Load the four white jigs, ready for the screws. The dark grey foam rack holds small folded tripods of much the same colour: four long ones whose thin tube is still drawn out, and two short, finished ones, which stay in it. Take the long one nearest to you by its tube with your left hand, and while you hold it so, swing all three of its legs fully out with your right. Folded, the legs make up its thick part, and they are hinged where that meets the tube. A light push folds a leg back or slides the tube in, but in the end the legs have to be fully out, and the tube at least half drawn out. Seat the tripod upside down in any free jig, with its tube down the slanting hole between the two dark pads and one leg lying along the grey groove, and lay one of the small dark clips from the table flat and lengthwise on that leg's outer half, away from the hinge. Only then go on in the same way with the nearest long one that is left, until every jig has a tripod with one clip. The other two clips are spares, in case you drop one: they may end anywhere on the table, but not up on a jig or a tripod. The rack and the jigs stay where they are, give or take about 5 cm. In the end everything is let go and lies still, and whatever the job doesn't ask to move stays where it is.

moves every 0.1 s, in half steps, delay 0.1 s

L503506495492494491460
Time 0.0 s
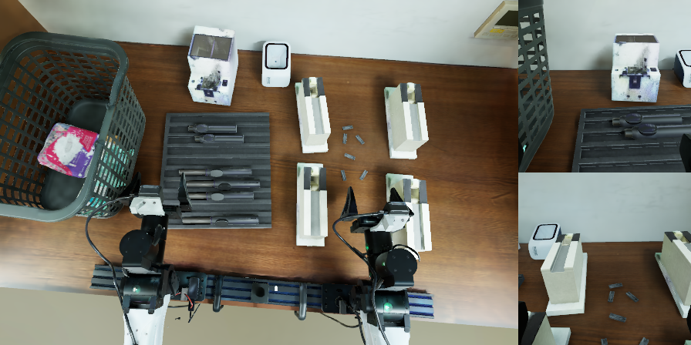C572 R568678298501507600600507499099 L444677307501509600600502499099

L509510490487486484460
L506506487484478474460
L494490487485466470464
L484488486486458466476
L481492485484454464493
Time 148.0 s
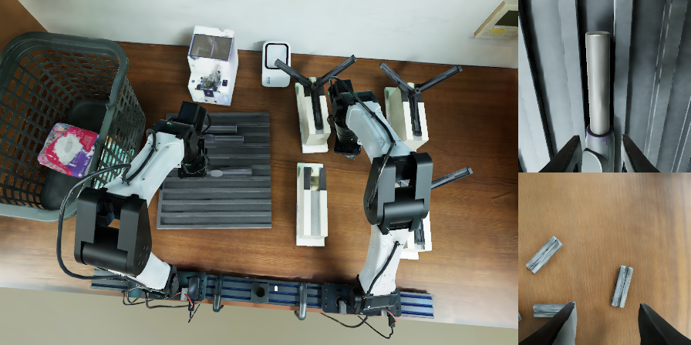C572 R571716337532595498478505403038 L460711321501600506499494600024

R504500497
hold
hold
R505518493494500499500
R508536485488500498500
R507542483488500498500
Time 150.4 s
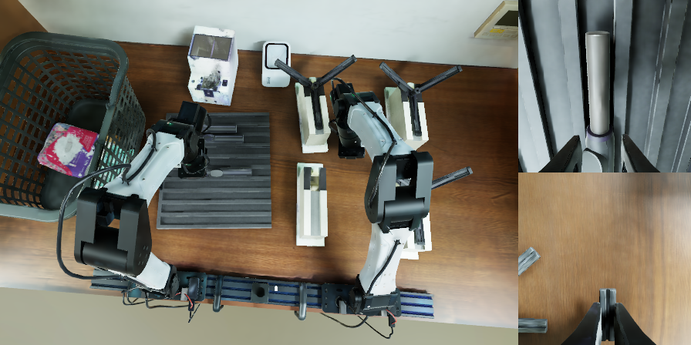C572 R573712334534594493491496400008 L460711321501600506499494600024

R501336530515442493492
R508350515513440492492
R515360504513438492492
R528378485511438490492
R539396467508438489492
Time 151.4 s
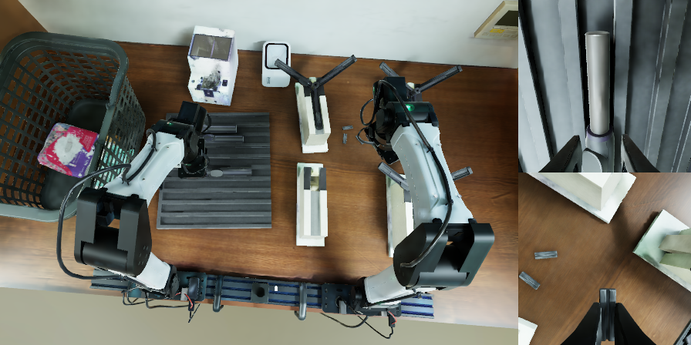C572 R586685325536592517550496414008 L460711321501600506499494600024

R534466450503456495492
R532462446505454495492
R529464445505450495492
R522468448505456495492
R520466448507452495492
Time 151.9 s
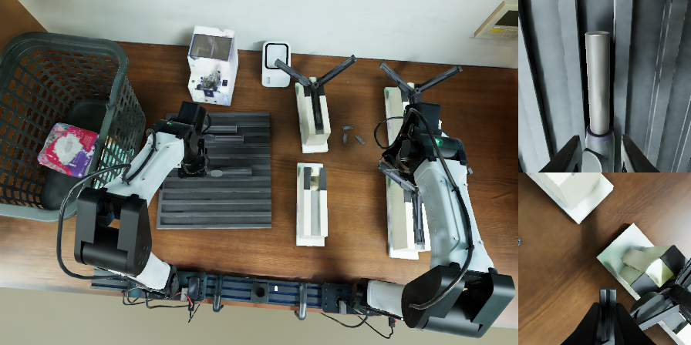C572 R596684312533592522568493427008 L460711321501600506499494600024

R517470443507448495492
R512472447505454495492
R508470448507452495492
R505474442507448495492
R503476447507452495492
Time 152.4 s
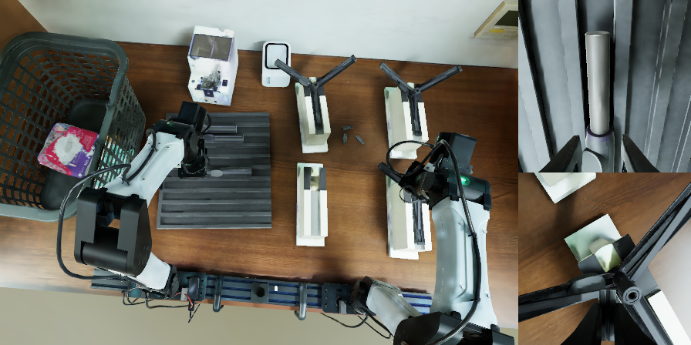C572 R601684298529592528582492443008 L460711321501600506499494600024

R499474445509450494492
R496478440507446495492
R491482445507450495492
R489482447507446493492
R489486445507444493492
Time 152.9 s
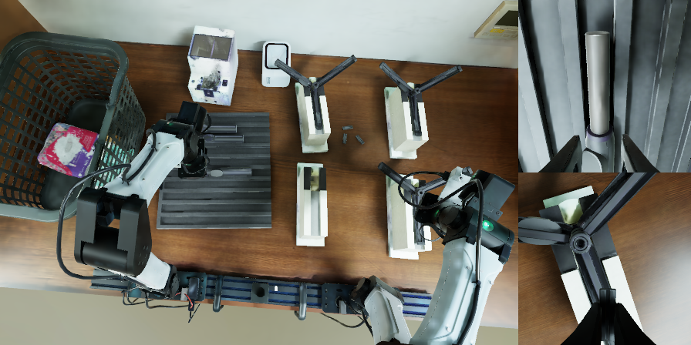C572 R605683284523591534592491462008 L460711321501600506499494600024

R490486461507452495492
R485500482509452494492
R483514493509456494492
R483512497509464494492
R487504506511472494492
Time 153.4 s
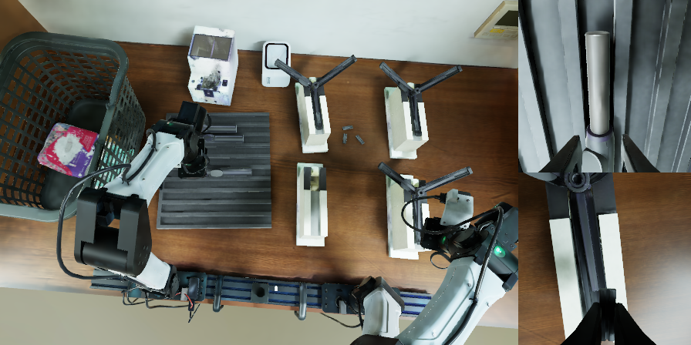C572 R605688275514593535598492481008 L460711321501600506499494600024

R490500514511478494492
R490502514510484496492
R492498511510488496492
R492500511510492498492
R494502511510492498492
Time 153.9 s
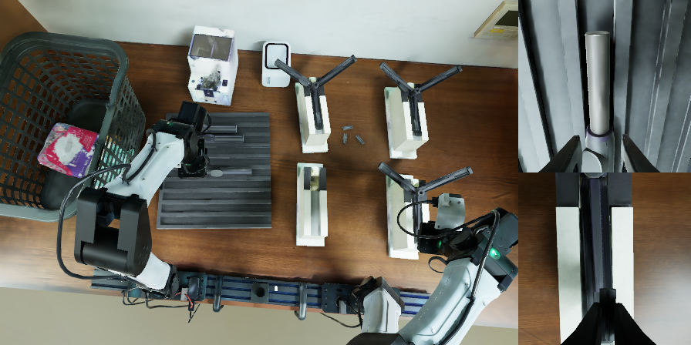C572 R604691276513592536599491487008 L460711321501600506499494600024

R494502511508494499492
R494502511508494501492
R494498511508494499492
R494492511508494499492
R496488513510494498492
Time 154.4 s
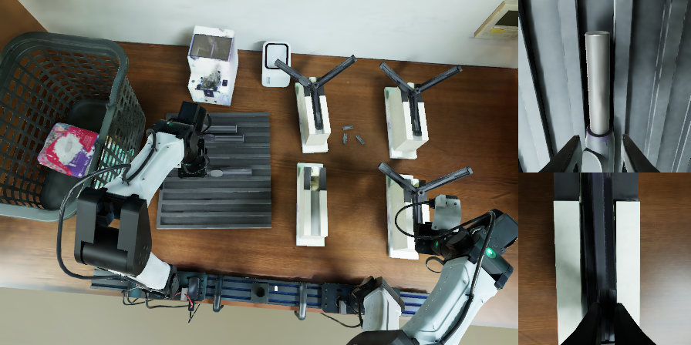C572 R604694275512593536599492488008 L460711321501600506499494600024

R496486513510494498492
R496486513510494496492
R496484513510494496492
R496486511510494496492
R495488507508496497492
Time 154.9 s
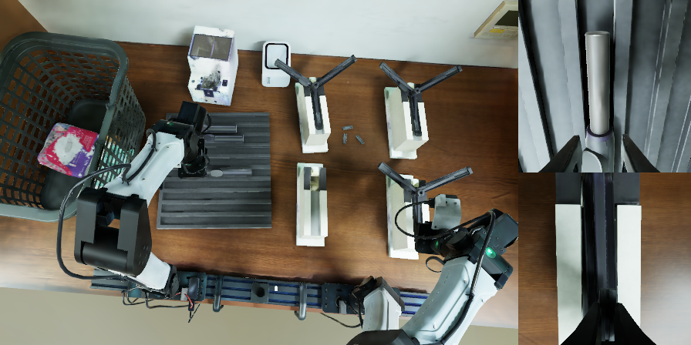C572 R604694276511592538599493489008 L460711321501600506499494600024

R497492505
R498496502
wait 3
R499514496495500505492
R499526492491500510492
R497532492490500512492
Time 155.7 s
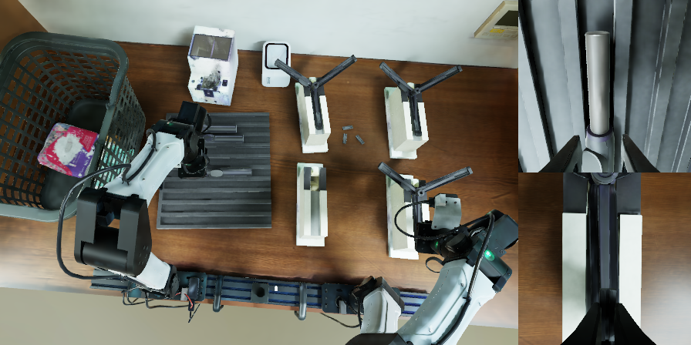C572 R603694277510591539599493490008 L460711321501600506499494600024

R497532492490500514492
R499524496491500510492
R499520496493500509492
R500514498495502505492
R500510498
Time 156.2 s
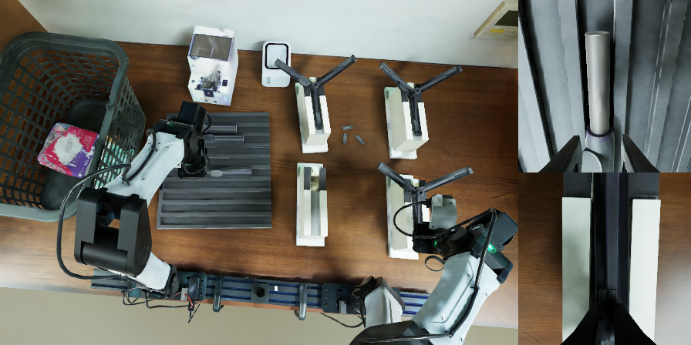C572 R603698276505594535600498491008 L460711321501600506499494600024

R502508498496502503514 L500514502496500501500
R501506496496502503505 L502526502492500501500
R502488498503502495500 L502532502490500502500
R502470500508500489500 L501530504492500501500
R502470500508500489500 L501516508
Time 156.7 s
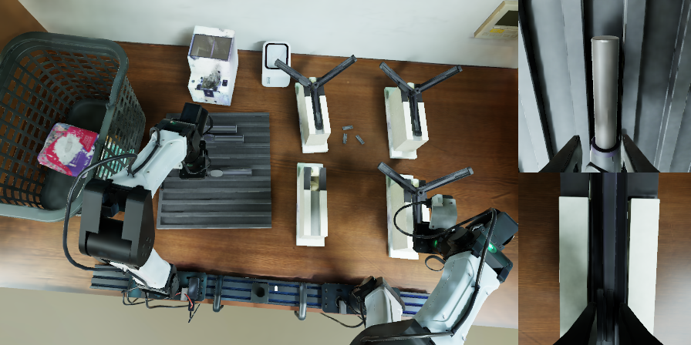C572 R603697276507593536599496490013 L460715320500600500499500600024

R500464498510500486500 L501512508
R499466494510502488500 L503510508
R499462494510502486500 L503512506498500500500
R499466492508500489500 L500514502
R499478494505500493500 L500510502
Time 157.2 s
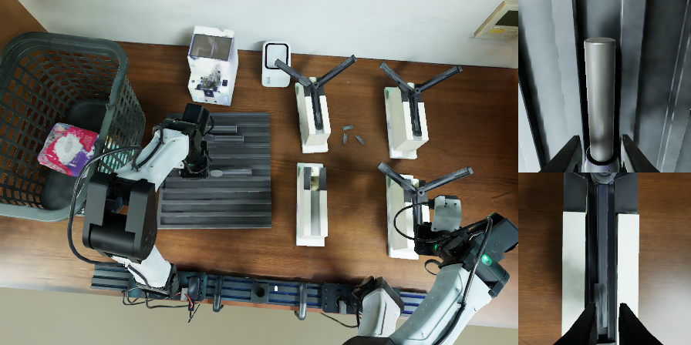C572 R603691276515589543599488490013 L460718321500600499499501600024

R501478494505500493500 L500508502
R501476494507500493500 L501508504
R499474492507500493500 L500512502498500500500
R499474492507500491500 L500514498
R499476494505498493500 L500514500
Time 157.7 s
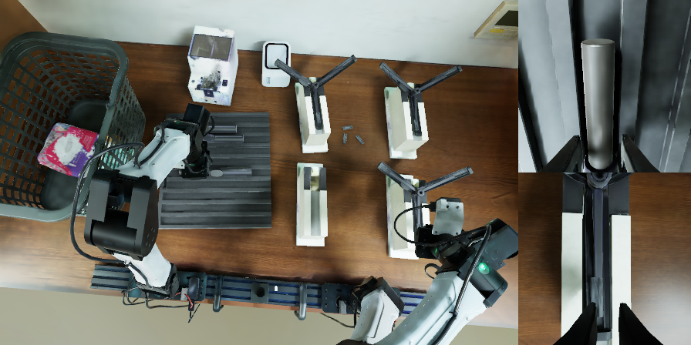C572 R603688275519587546598484489013 L460719321499600498499502600024

R499482496503500495500 L500510500
R500486498 L500508498
R500486500 L500508498
R500486498 L500508498
R500486498 L500508498
R500486498 L500508498
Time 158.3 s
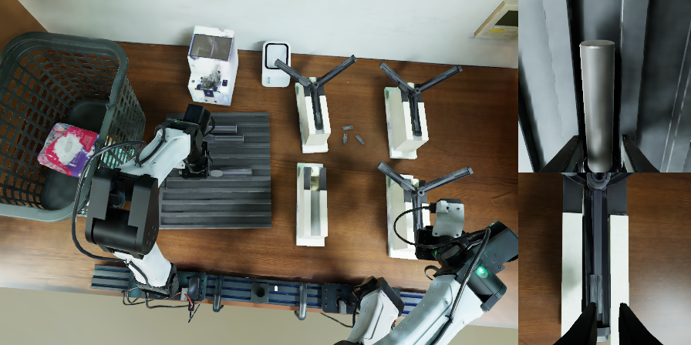C572 R603687274520587546598484489013 L460719321499600498499502600024

R502486502 L500506498
R504488501 L500506498
R504488501 L500506498
R502490502 L500506498
R500494502 L500506498
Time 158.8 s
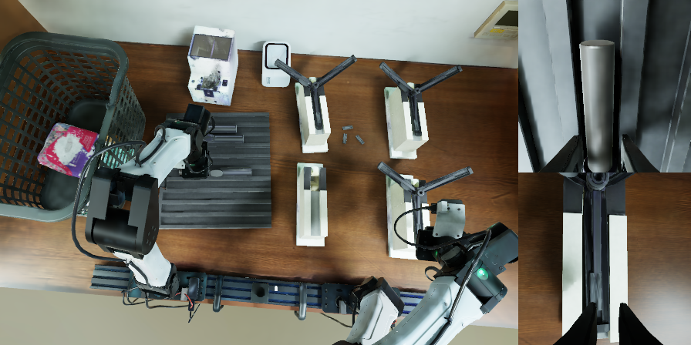C572 R603686274521586547598483488013 L460719321499600498499502600024

L500506498
L500506498
L500506498
R492474499497496507486 L500508498
R482450499496494513486 L500510498
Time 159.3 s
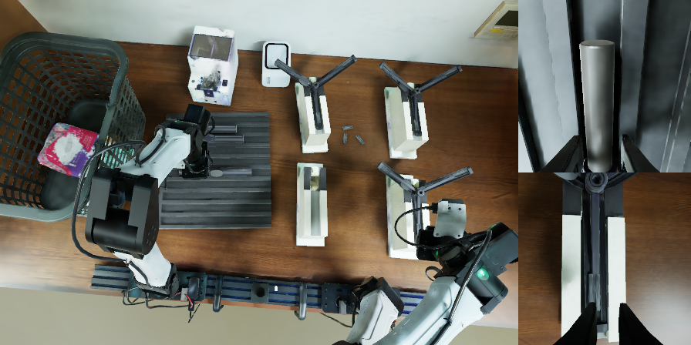C572 R602685274519587546598484489001 L460719321499600498499502600024

R465438512496490515500 L500510498496500501476
R449450521493490519500 L500510498496500501476
R451468522493492519500 L501510496496500501485
R447478525493498519500 L501486496502500500485
R437484526491500522500 L499464496506500499485
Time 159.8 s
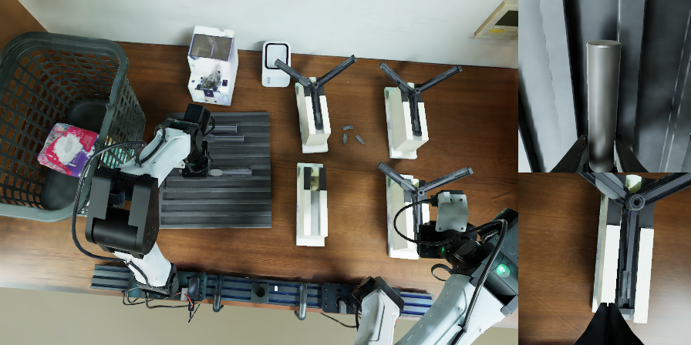C572 R592673276506590544600494498000 L460719322500600499499501600015

R447490521491502518500 L499456496508500499490
R449488521490506516500 L509434492512500486490
R443488521487504518500 L516410487514502475490
R449490521488506516500 L520410485514502471490
R447490523488506516500 L521424478507502466490
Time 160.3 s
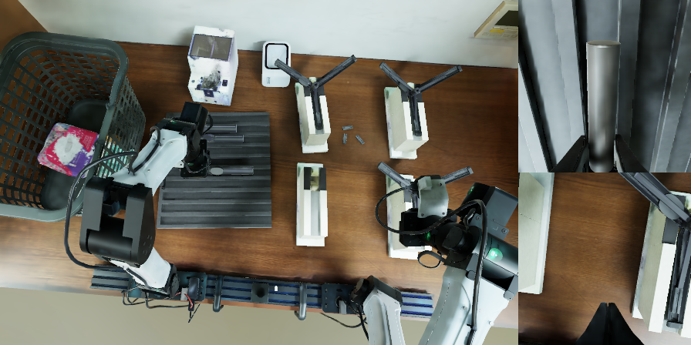C572 R578668282491591540600507505000 L462711321507600503499497600015

R439490522487506518500 L526438471500504462490
R445490521486506516500 L528446471500506464490
R443488523486506516500 L532440472501506459490
R435488525487504518500 L533436468501506457490
R441488522488504516500 L531440469501506459490
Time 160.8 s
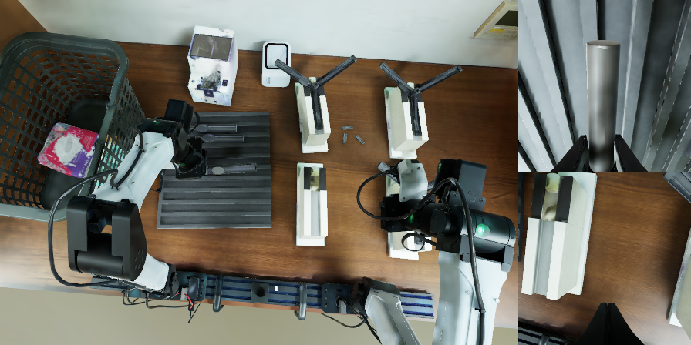C572 R565665287480592533598518509000 L465705317527596500500500600015

R435486523487504518500 L534440470501506457490
R427486526485502521500 L535438466501508455490
R433488525487502520500 L533440468501506457490
R431488523487502520500 L535436468503506457490
R425484524487500522500 L537432466502506453490
